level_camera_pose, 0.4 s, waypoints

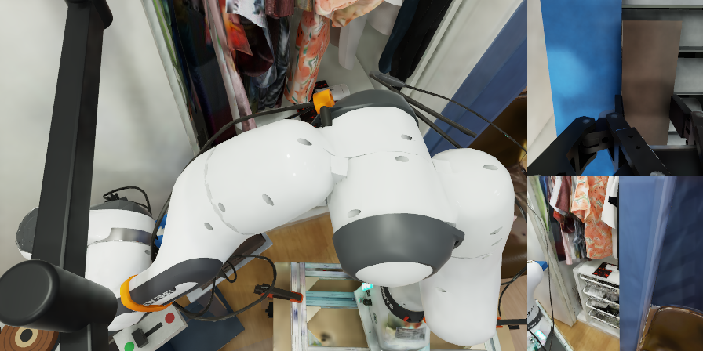R -307 804 155, 0 100 0, 59 0 -81, 45. Camera 968, 0 89 45, 100 0 0
R423701289500600500559500419045

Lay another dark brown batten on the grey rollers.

R423701289500600500559500419068
